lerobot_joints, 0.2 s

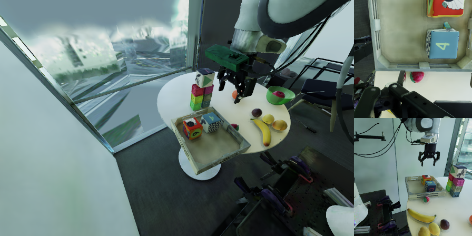R joints 27 -2 -19 -126 2 124 113, 521 71 246, -1 0 -100, 99 -17 -1, 87. Camera 311 446 516, 59 -37 -72, -54 -84 -1
{"j1.pos": 27.4, "j2.pos": -1.7, "j3.pos": -19.4, "j4.pos": -125.9, "j5.pos": 2.0, "j6.pos": 124.0, "j7.pos": 113.0, "grip.pos": 99}

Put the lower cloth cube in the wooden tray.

{"j1.pos": 27.4, "j2.pos": -1.3, "j3.pos": -19.4, "j4.pos": -125.4, "j5.pos": 2.1, "j6.pos": 124.2, "j7.pos": 112.9, "grip.pos": 100}
